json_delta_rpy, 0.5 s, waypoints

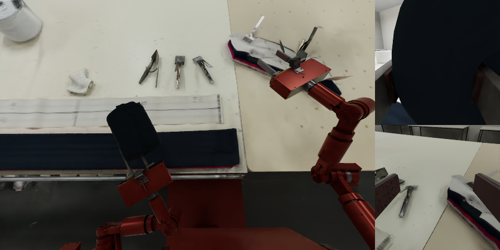R 652 -172 237, 84 46 -27, 48 -88 0, 79. L 315 338 184, 85 47 23, 49 -87 -3, 42. Camera 234 136 716, 30 0 -95, 1 -100 0

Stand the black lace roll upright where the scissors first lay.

{"right": {"position": {"x": -1.4, "y": 3.8, "z": -3.9}, "rotation": {"roll": -0.1, "pitch": 0.1, "yaw": 0.3}}, "left": {"position": {"x": 4.6, "y": -7.4, "z": 16.4}, "rotation": {"roll": 0.2, "pitch": -3.9, "yaw": -2.0}, "grip": 0.00}}
